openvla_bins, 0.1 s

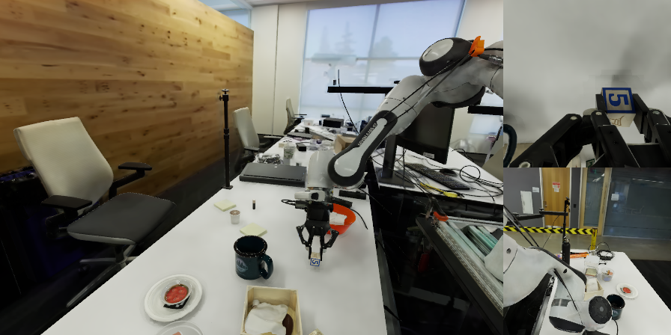R 204 285 783, -12 98 -17, 98 9 -17, 30. Camera 564, 1 -94 -33

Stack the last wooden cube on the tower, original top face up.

126 127 133 149 126 124 0
